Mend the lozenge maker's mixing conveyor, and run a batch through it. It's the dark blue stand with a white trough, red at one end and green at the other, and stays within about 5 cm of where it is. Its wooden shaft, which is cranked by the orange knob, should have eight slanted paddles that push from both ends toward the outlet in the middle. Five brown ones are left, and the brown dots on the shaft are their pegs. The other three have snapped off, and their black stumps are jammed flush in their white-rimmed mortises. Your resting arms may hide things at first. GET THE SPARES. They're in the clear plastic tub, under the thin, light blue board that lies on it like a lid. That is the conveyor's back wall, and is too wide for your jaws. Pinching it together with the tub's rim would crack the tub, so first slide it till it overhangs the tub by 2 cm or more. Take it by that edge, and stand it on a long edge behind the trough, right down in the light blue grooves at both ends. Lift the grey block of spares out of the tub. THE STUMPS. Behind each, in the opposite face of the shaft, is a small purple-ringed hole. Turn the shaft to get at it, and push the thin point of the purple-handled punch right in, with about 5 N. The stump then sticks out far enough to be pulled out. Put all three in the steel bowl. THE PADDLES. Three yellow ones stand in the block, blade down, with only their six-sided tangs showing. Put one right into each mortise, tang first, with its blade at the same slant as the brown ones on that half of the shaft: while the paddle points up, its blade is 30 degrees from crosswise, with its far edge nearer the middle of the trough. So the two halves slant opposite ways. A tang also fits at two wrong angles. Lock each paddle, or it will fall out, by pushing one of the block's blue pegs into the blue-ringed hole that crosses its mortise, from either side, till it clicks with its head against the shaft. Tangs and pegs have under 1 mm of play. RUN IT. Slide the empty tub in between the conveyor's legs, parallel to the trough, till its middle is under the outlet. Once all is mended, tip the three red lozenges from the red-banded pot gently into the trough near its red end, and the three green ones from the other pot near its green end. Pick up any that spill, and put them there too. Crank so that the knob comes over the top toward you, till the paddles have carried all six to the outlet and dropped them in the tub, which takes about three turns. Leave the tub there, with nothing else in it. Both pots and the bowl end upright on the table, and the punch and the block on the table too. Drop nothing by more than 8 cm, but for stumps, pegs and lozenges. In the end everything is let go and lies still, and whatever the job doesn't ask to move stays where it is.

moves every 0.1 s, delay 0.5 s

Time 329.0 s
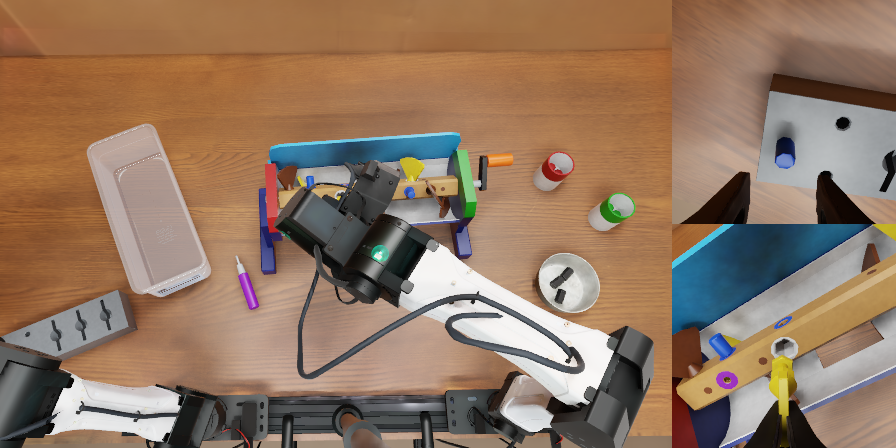C571 R500668313493577564589533470003 L355703262498600500584501555033

R501498503 L513520496499500495500
R501499502 L514520496498500495500
L514516497498500495500
L514513497498500495500
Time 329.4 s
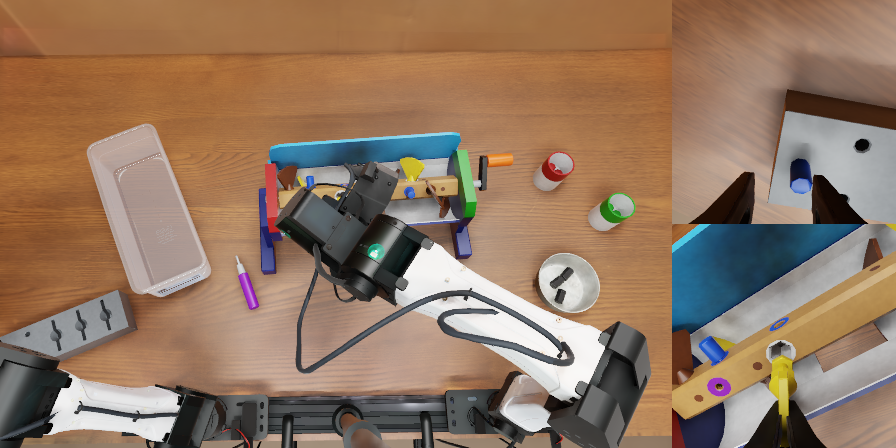C571 R501670313494577563589532469003 L354706262496600501584503554029

R500500501 L513512497499500495500
L513511497499500495500
R500501501 L513511497499500495500
L510509498499500496500
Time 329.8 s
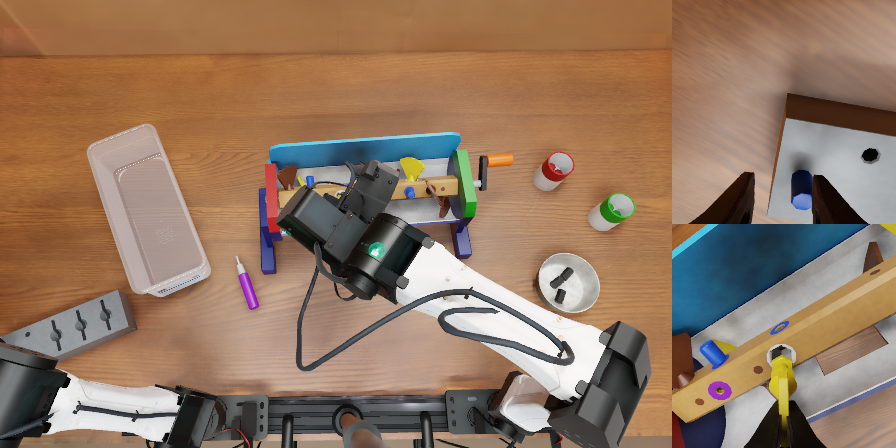C571 R501670314494577564589533469003 L354709262497600501584502554029

L506506499
R500501501 L503502500
R500502501
hold
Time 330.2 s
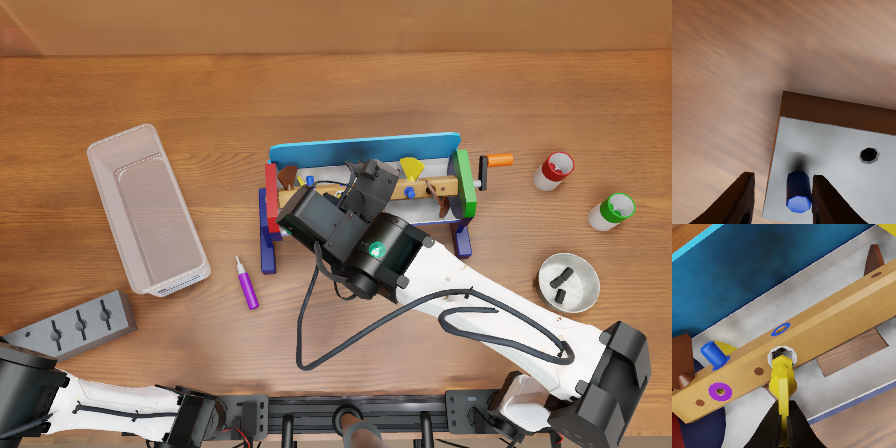C571 R501669314494577564590532470003 L356710262499600500584501554029

R500502500
hold
R500501501
R500502501
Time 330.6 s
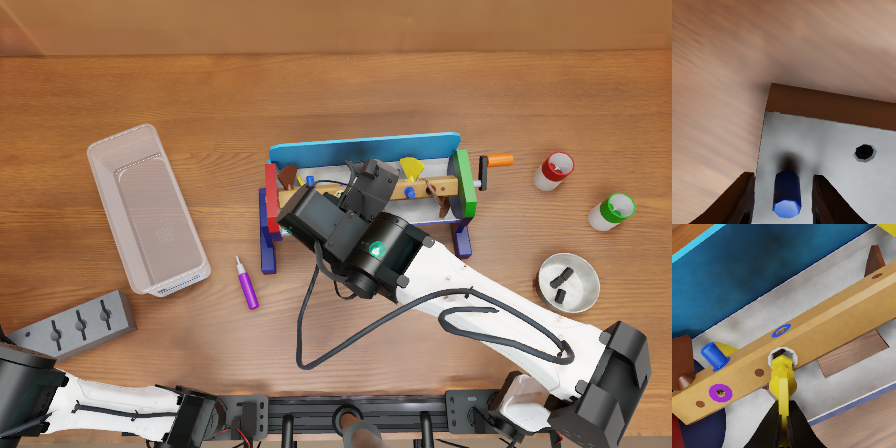C571 R501669314494576564590533470003 L357712261501600500584500554029

hold
hold
hold
hold
R499502502 L500500500500500500472
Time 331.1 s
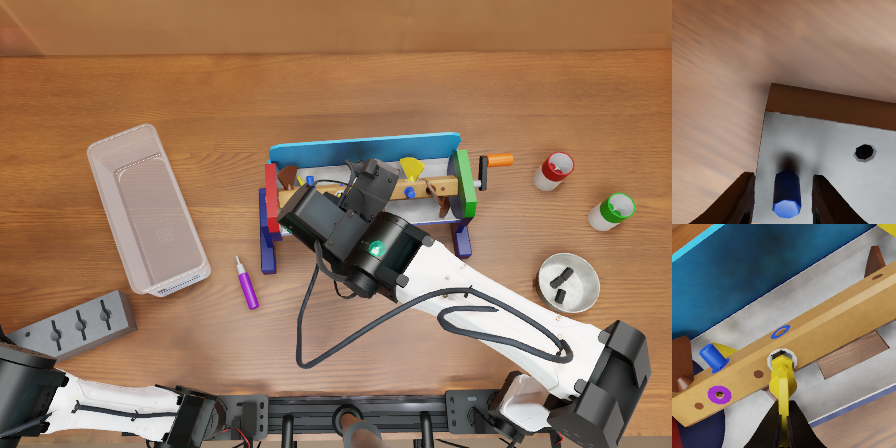C571 R501670314494576564590532470003 L357712261501600500584499554029

R499504504 L500500500500500500472
R499504503 L500500499499500501490
R499503501 L499500499499500501490
L500500499500500501490
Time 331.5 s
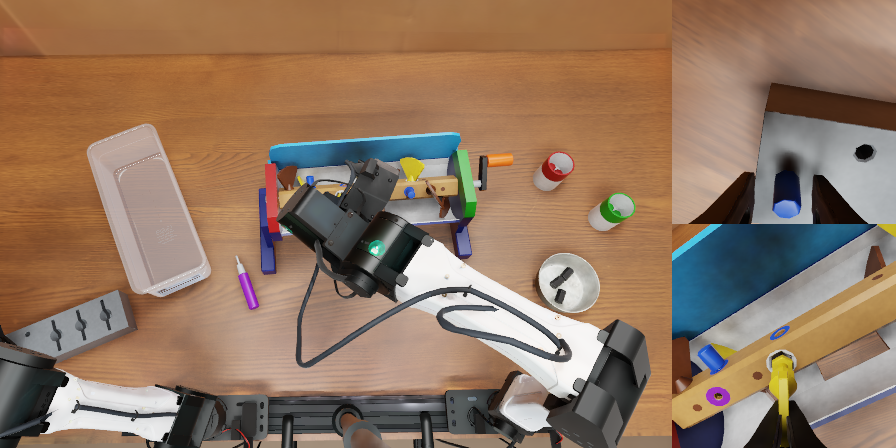C571 R501670315494577564590532470003 L357712261501600500584499554029

hold
hold
hold
hold
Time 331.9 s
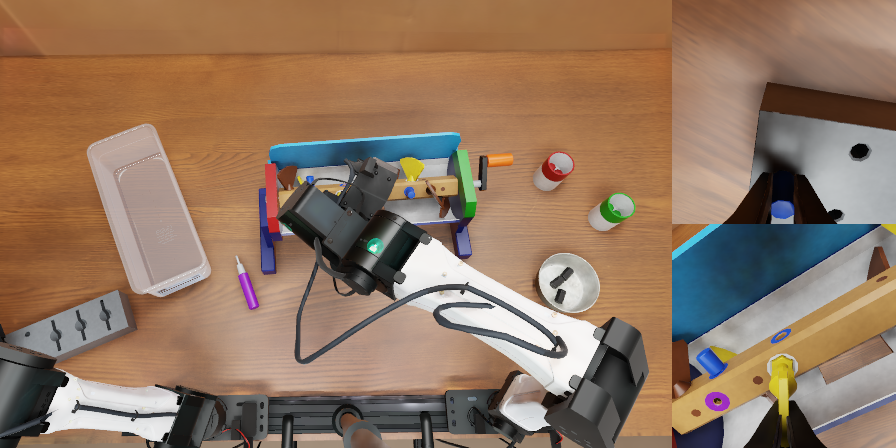C571 R501671316494576564590532470003 L358712261501600500584499554011

R499502501
R499505503
R499506504
R499506505
R500506505
R500506504
R499506504
R499506504
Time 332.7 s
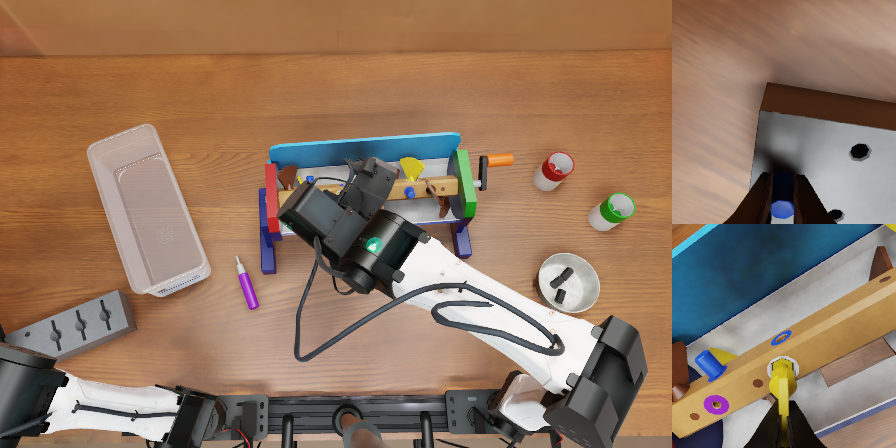C571 R501672317494576564590532470003 L358712261501600500584499554011

R499506504
R500504502
R500502501
R500502501
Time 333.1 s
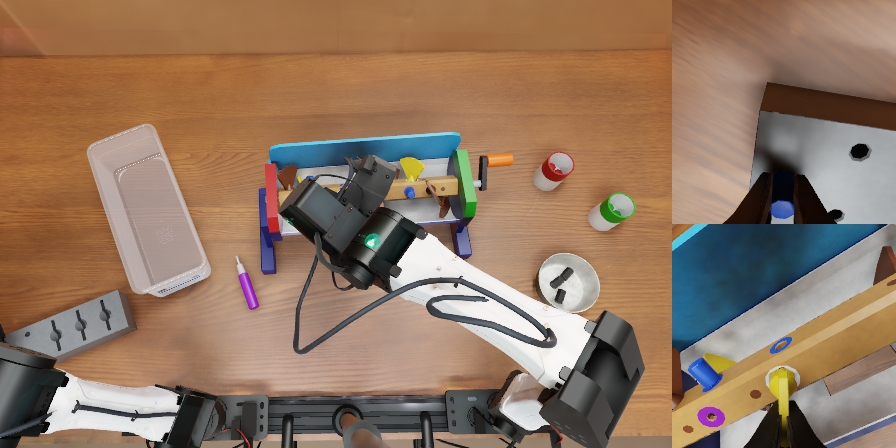C571 R501674318494576564590532470003 L358712261501600500584499554011

R500502501
R500502501
R500502501
R500502501
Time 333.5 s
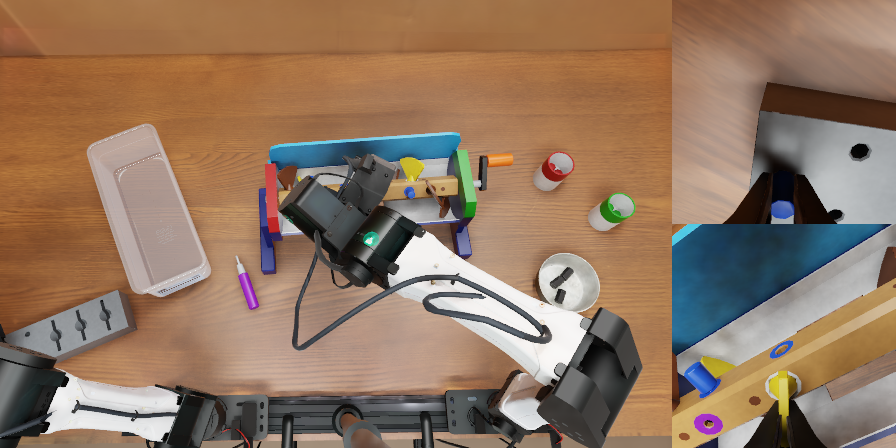C571 R500675319494576564590532470003 L358712261501600500584499554011

R500502501
R500502501499500501522 L494478501500500504490
R500503501499500501522 L487457503501500507490
R500503501499500501514 L487445504502500508490
R499502499 L486439507503501510490
R495479490501498503500 L503447511503503510490
R492456481503497506500 L519457515502506509490
R498446480504499509500 L541461524503510511490
R501437483505501514500 L557464528503513513490
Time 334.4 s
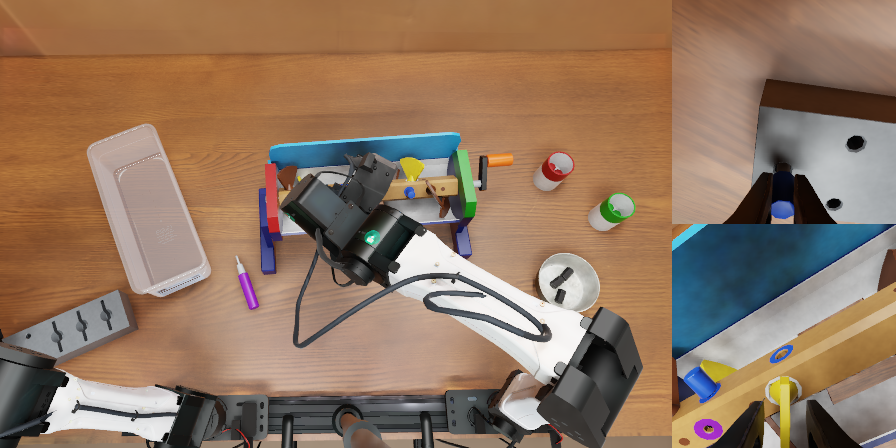C571 R501675319494576564589533469024 L358709261503600498584498554011

R526451499501505518500 L564463529503514514490
R543469514497507521500 L563462529503513516490
R557476525494507525500 L564465528503512516490
R558480525492504526500 L565467526503511515490
